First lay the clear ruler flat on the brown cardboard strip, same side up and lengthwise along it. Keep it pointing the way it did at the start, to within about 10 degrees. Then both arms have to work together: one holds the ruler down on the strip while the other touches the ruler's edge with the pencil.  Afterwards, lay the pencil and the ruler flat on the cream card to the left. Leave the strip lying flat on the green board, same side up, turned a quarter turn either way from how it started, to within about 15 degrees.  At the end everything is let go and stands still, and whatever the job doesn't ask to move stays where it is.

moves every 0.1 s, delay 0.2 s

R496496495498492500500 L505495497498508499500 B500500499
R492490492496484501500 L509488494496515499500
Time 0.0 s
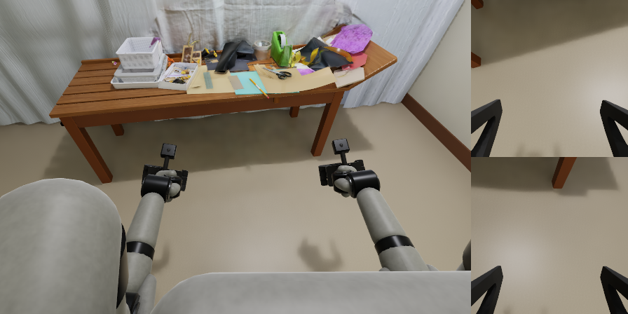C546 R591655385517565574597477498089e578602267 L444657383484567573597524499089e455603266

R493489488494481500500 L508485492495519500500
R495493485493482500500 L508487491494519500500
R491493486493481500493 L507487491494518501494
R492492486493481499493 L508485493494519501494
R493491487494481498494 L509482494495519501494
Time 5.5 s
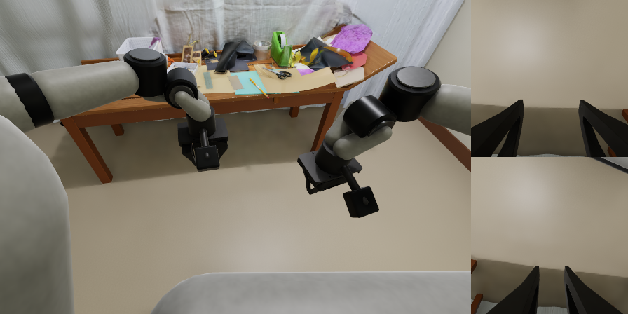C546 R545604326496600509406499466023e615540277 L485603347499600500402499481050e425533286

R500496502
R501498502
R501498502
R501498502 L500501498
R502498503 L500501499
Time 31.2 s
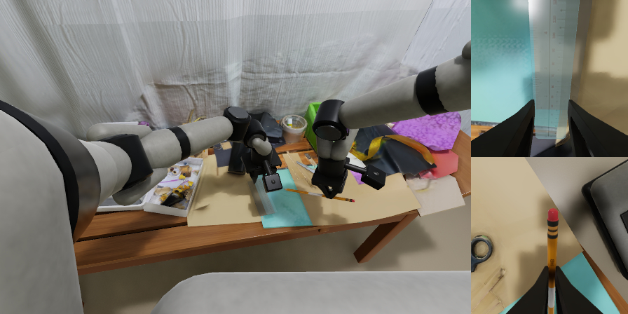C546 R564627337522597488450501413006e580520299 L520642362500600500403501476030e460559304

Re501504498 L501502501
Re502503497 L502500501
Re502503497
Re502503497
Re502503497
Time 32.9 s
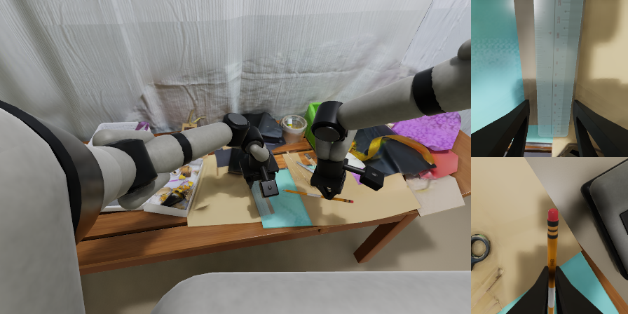C546 R563628337521597488451500413006e579520300 L518647361500600500403499477039e461561304

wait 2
L500494500
L500489500
L500491500
L497496501
L497500499500500500470
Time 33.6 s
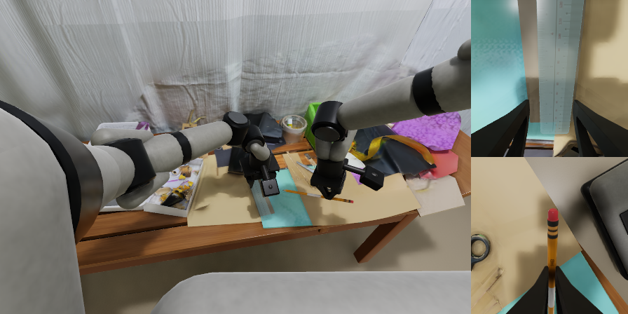C546 R563628337521597488451500413006e579520300 L519645361500600500402500478039e461561304

L497500499500500500470
L498500499500500501483
hold
hold
hold
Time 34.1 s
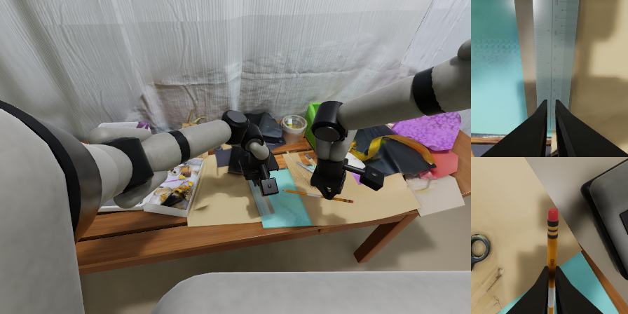C546 R563628337521597488451500413006e579520300 L518645361500600500402500478008e460560304

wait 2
R490502497
R483504496
R483503497
R487504496 L500500500
R491505496 L500502500
R490505496 L499503500
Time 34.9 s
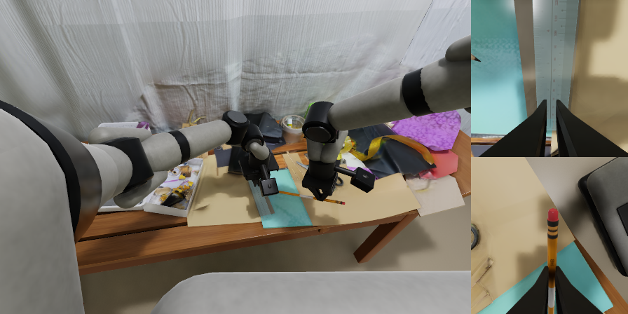C546 R558629337520597488451500413006e577521301 L518645361499600500402499478008e460560304

R492503498 L500503500
R495501499 L501502500
R498503499 L501502500
R500505500 L501503500
R501507500 L501503500
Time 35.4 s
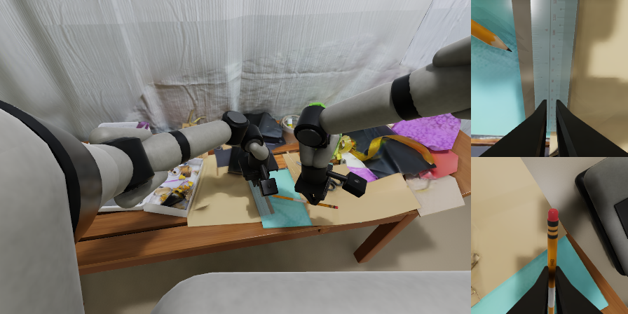C546 R554631335520597488451499413006e576523302 L518645361499600500403499477008e461560304

R500504501 L502502499
L502501499
Re504502500 L502501500
Re504502500
R502499500
